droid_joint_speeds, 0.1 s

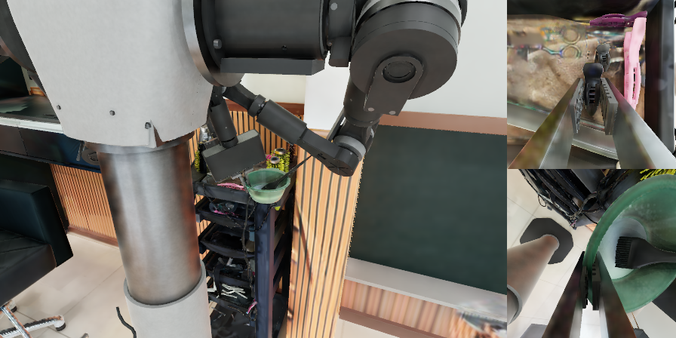R joints -49 98 15 -112 27 133 47, 248 -95 104, 27 -18 -95, 61 -72 32, 4. L joints -117 -88 154 -99 -34 86 18, 447 41 40, 1 -39 -92, -100 -1 0, 17. Camera -393 -384 462, 85 35 -40, 38 -92 -1

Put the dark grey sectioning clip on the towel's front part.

[0.00, 0.00, 0.00, 0.00, 0.00, 0.00, 0.00, 1.00, 0.01, 0.01, 0.01, -0.02, 0.01, -0.01, 0.00, 1.00]
